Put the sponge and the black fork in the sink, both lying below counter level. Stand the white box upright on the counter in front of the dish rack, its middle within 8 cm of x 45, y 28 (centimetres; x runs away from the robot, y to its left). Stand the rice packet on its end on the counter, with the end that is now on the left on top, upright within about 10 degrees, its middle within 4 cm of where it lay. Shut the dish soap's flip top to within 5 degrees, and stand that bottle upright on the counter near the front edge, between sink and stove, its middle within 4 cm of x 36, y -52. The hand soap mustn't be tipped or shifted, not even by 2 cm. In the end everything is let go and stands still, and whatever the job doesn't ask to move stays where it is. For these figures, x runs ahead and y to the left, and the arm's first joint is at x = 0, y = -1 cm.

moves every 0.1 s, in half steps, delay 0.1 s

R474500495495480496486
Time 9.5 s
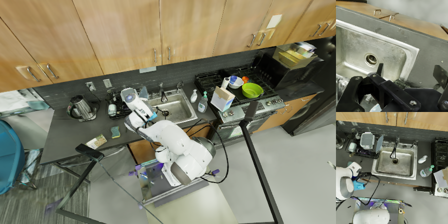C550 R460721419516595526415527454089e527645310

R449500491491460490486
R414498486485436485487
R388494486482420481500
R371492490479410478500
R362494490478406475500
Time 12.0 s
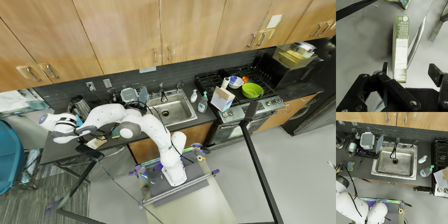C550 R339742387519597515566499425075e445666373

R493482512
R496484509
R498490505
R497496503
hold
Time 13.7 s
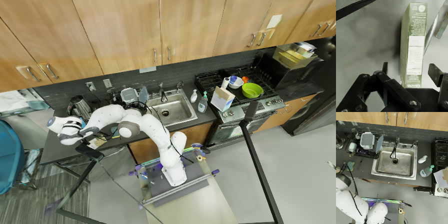C550 R337761391514598514567501426075e444669377

R515554480491500505500
R508522482493500506500
R506506485495500507460
R505500489496500505460
R507500490496502505460
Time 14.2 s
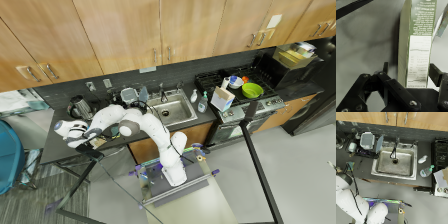C550 R338768389514598512567500426064e445670379

R507498490496502505460
R508498491497500503460
R510496491497500503460
R510496493497500501465
R509498495498500499471
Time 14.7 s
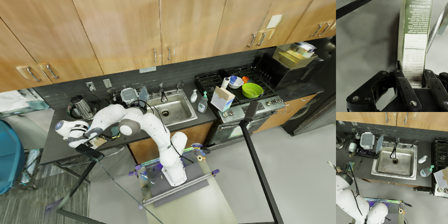C550 R338768389511599511567501426029e446668379

R506498496498500499472
R499498497498500499473
R496498498500500500473
R496498500
R496498500
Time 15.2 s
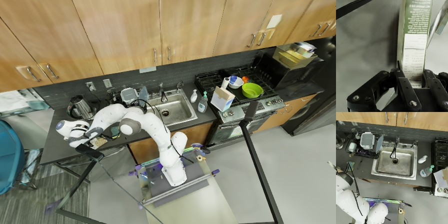C550 R339768388512599510567500426028e448666380

R496498500
R496498500
R497498501
R497498501
R497498501
R497498501
R499454502491504511490
R501412503482506521490
R509382508466512542490
R523368517455514559490
R541386522450516570490
R555408524451516572490
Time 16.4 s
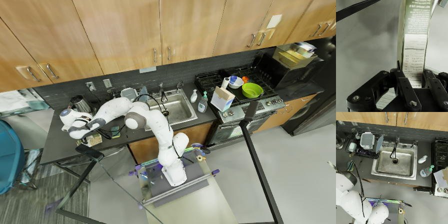C550 R334747388483598486560499420028e461657385

R561440520455518572490
R561462516458518571490
R555484513462518573490
R549496513464518576490
R536510512467516575490
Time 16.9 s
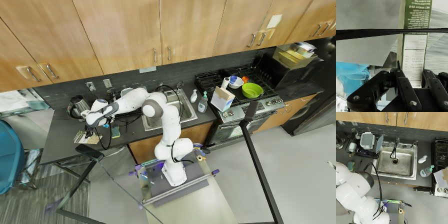C550 R342738391439571464549498413028e485650398

R517504505473510562490
R500496504468508563490
R489482504471506555490
R489490504467508564490
R492500508466510572490
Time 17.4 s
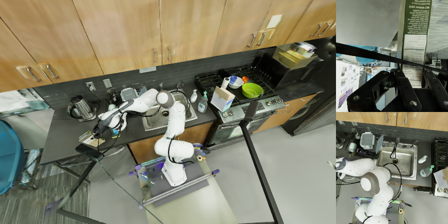C550 R347744392420545461544499410028e499675422

R492520508472510564490
R490534507475508552490e557802555
R489520506481508540490
R488502503488506527490
R488482503494504519490
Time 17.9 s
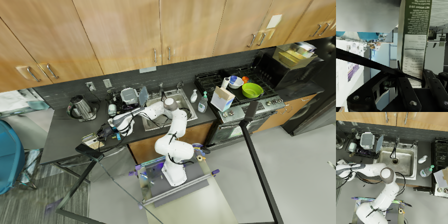C550 R347753392411521459541497409028e507711435

R489472506501502513490
R492474509504502511490
R493476510505502509490
R494482508504502506490
R496490505
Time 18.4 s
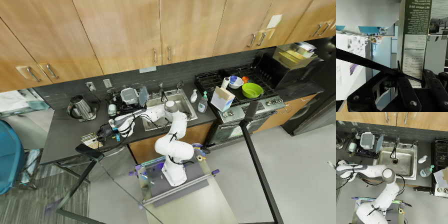C550 R346750392410517460541499409028e508718435

R499498502
R500500500
hold
R500516500
R500530500
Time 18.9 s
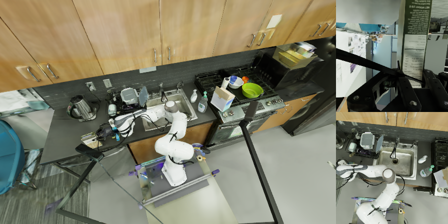C550 R346750393410516460540500409028e508719435

R500538500
R501544498
R501534498
R499524497
R501514498
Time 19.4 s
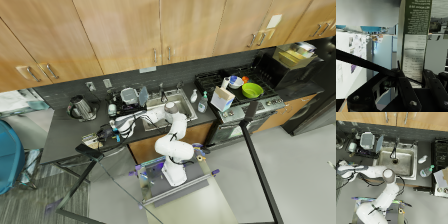C550 R346754393409515461540499408028e508722434

R502510496
R502512496501498498540
R502512496501498498540
R502512496501498498540
R502512496501498498540
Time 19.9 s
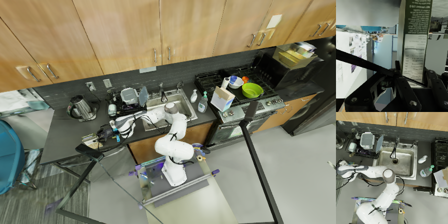C550 R346754393409515461540500408044e508723434

R502512496501498498536
R502510496501498498527
R501506498501498498519
R501502498500498500510
hold
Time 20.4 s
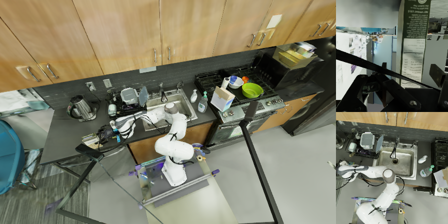C550 R346756393410516460540499408081e508723434

hold
hold
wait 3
R537490516502502496500
R574480535501502492500
R591474546504512465509
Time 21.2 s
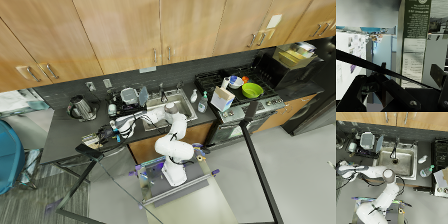C550 R347755394409516461540500408081e510718434

R599472548508520438509
R580480533508522421507
R556490516515520421500
R544504524528520416500
R536504538536518428500
